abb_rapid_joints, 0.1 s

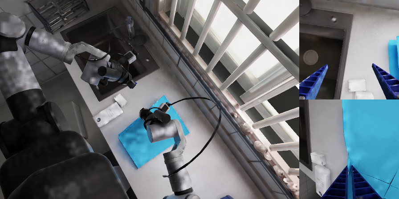R joints -64 -13 62 -80 -63 63 -31, 305 175 45, 2 51 -86, 21 -84 -50, 9. L joints -8 104 -26 -133 51 49 17, 338 374 135, 47 8 -88, 17 -98 0, 101. Camera 213 -23 978, 17 27 -95, 85 -53 0
T_ROB_R: MoveAbsJ [-64.0,-12.7,62.2,-80.2,-63.1,62.9,-31.3], vmax, fine, tool0;
T_ROB_R: g_MoveTo 9.4;
T_ROB_L: MoveAbsJ [-8.3,104.2,-26.3,-133.1,51.5,48.8,16.5], vmax, fine, tool0;
T_ROB_L: g_MoveTo 100.8;

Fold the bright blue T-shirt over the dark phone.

T_ROB_R: MoveAbsJ [-63.8,-12.1,63.8,-77.4,-64.6,60.2,-33.6], vmax, fine, tool0;
T_ROB_R: g_MoveTo 31.0;
T_ROB_L: g_MoveTo 101.8;
